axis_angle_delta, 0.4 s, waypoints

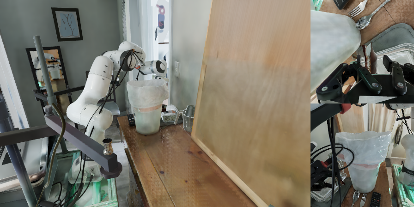R 459 332 109, -23 -46 -85, 56 66 -51, 55. Camera 77 -878 635, 26 89 -37, 96 -28 0

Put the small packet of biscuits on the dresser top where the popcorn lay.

position: -0.1 -0.2 0.0; rotation: 0.28 0.34 0.90 1.2; gripper: 5.6
